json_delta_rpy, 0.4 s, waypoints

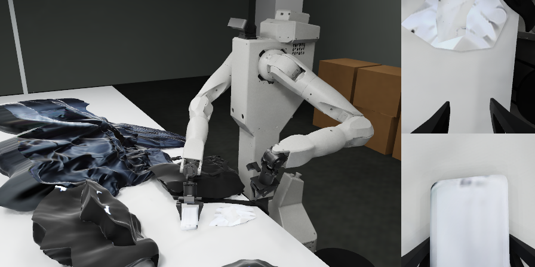R 531 369 19, 16 40 -90, 93 -36 0, 73. L 283 528 167, 6 -33 -94, -98 -18 0, 42. Camera 967 1698 927, -32 -88 -34, -94 34 0

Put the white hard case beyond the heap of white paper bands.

{"right": {"position": {"x": 4.4, "y": -0.6, "z": 3.1}, "rotation": {"roll": 0.4, "pitch": -0.4, "yaw": -0.8}, "grip": 0.37}, "left": {"position": {"x": -0.2, "y": -0.6, "z": -0.6}, "rotation": {"roll": -0.2, "pitch": 0.1, "yaw": -0.1}, "grip": 0.49}}
